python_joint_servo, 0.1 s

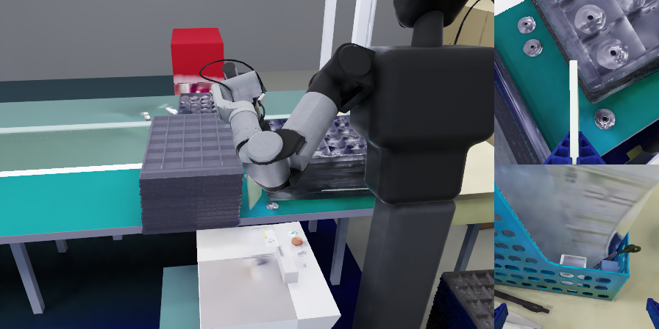R joints 1 -49 -14 -126 -50 61 -86, 444 -334 235, 79 19 -58, 26 -97 4, 103. L joints 37 41 54 -137 91 80 123, 222 378 243, 54 -31 -78, -50 -86 -1, 5. Camera -939 559 813, 87 -11 -48, -13 -99 0
right.servo_j([0.012, -0.857, -0.237, -2.201, -0.875, 1.060, -1.503])
right.gripper.move(0.103)
left.servo_j([0.649, 0.715, 0.950, -2.393, 1.583, 1.404, 2.143])
left.gripper.move(0.005)

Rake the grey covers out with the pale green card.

left.servo_j([0.632, 0.731, 0.943, -2.383, 1.582, 1.400, 2.136])
left.gripper.move(0.000)
